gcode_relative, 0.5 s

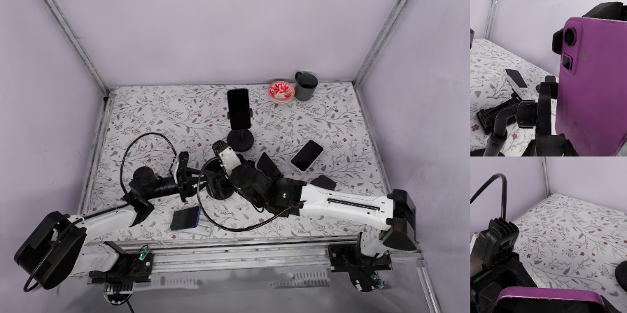R 228 72 276, 67 64 -38, 65 -75 -12, 71. L 221 98 201, 19 -98 -3, -89 -19 41, 24. Camera -107 32 971, 46 -3 -89, -4 -100 1

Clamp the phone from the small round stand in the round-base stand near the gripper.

T1 G91 G1 X1.3 Y-1.4 Z-0.8 A-0.6 B-0.1 C-0.3 S29.9
T2 G91 G1 X0.0 Y0.0 Z0.0 A0.0 B0.0 C0.0 S0.0
